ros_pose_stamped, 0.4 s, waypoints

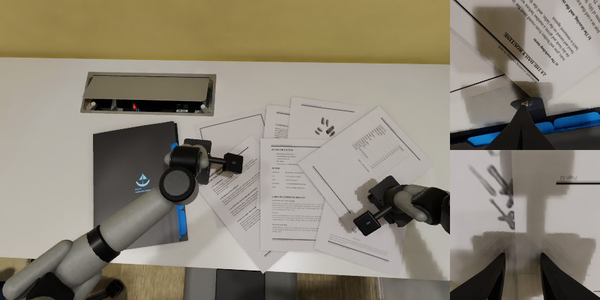R 367 -340 17, -1 1 -100, 80 60 0, 32. L 435 118 54, -1 1 -100, -100 6 1, 0. Camera 259 10 801, 29 6 -95, 5 -100 -5
right_pose: {position: {x: 0.3674, y: -0.3397, z: 0.0169}, orientation: {x: -0.446, y: -0.895, z: -0.003, w: 0.004}}
right_gripper: {position: 0.0320}
left_pose: {position: {x: 0.4348, y: 0.1178, z: 0.0536}, orientation: {x: 0.686, y: -0.727, z: -0.004, w: 0.000}}
left_gripper: {position: 0.0000}

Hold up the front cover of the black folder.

right_pose: {position: {x: 0.3669, y: -0.3397, z: 0.0131}, orientation: {x: -0.451, y: -0.893, z: 0.001, w: 0.004}}
right_gripper: {position: 0.0318}
left_pose: {position: {x: 0.4451, y: 0.1133, z: 0.0736}, orientation: {x: 0.683, y: -0.730, z: -0.001, w: 0.004}}
